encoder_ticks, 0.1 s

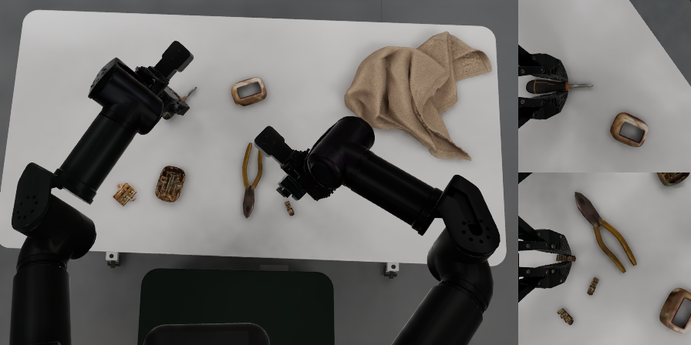R joints -70 -40 85 -95 -93 69 -23, 411 -132 15, 11 13 -99, 75 -66 -1, 11. L joints -64 15 -61 -52 23 63 -33, 607 133 14, 23 -23 -95, -69 -72 1, 18. Camera 180 -61 1291, 20 0 -98, 2 -100 0
1248,1594,3021,965,993,2829,1786,11,1314,2221,1350,1461,2307,2770,1671,18

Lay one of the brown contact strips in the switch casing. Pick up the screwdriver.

1240,1594,3000,957,908,2839,1703,0,1307,2259,1364,1379,2326,2828,1675,0
